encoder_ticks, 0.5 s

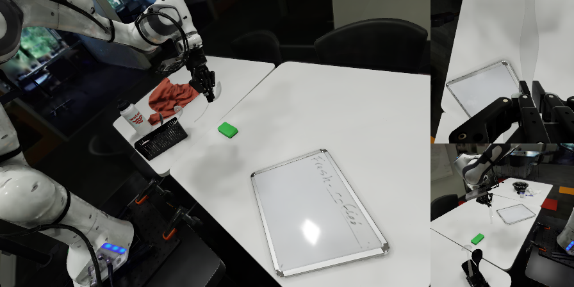R joints 19 26 -12 -104 -12 110 79, 562 13 281, -28 -31 -91, 87 32 -37, 12. Camera 222 -619 684, 30 71 -64, 66 -64 -40
2261,2344,1911,869,1914,3295,2943,12

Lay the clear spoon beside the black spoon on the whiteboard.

1951,2552,1953,1043,1982,3322,2679,0
